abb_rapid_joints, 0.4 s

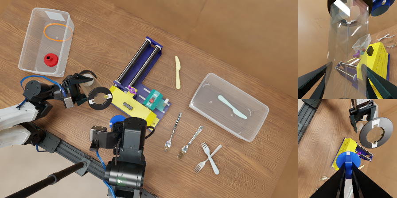R joints 23 72 86 -75 -22 -90, 237 -87 302, 26 50 -83, 82 33 46, 13. L joints -6 77 17 68 50 34, 306 88 224, 57 -82 5, -64 -48 -60, 65. Camera 271 -180 959, 14 8 -99, 49 -87 0
T_ROB_R: MoveAbsJ [23.0,72.0,86.4,-75.4,-21.9,-90.3], vmax, fine, tool0;
T_ROB_R: g_MoveTo 12.9;
T_ROB_L: MoveAbsJ [-5.8,76.8,17.0,68.0,49.5,34.3], vmax, fine, tool0;
T_ROB_L: g_MoveTo 64.5;

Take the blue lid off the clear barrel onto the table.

T_ROB_R: MoveAbsJ [21.4,68.5,74.9,-73.5,-16.2,-80.5], vmax, fine, tool0;
T_ROB_R: g_MoveTo 10.4;
T_ROB_L: MoveAbsJ [-5.6,76.5,17.2,67.7,49.4,33.8], vmax, fine, tool0;
T_ROB_L: g_MoveTo 24.2;
